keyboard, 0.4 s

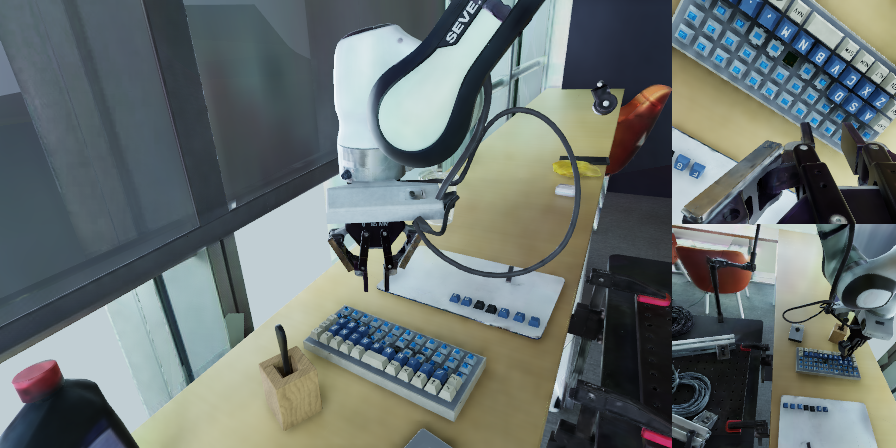R 31 337 525, -2 100 1, -100 -2 4, 28. Camera 450, -4 41 91, 100 9 0

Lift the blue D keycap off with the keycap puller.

> a31 r17 s29 q9 x1
